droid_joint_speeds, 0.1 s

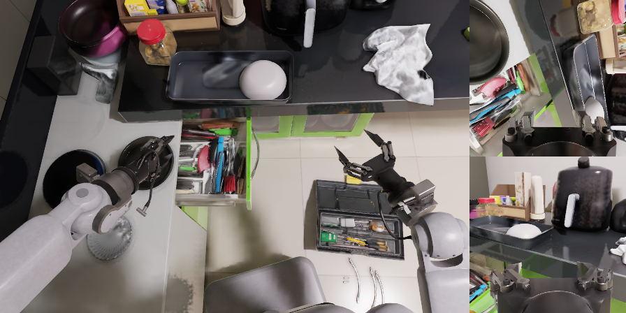R joints -97 65 73 134 36 -34 -25, 423 -340 192, 95 21 -25, 23 -97 3, 88. L joints 98 41 -55 -116 158 1 -8, 543 114 197, 58 -52 -62, 45 -43 78, 60. Camera 146 -37 1004, 37 -1 -93, -26 -96 -10

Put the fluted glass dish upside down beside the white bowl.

[0.00, 0.00, 0.00, 0.00, 0.00, 0.00, 0.00, 0.00, -0.50, -0.03, 0.78, -0.37, 0.05, -0.12, 0.44, 0.37]
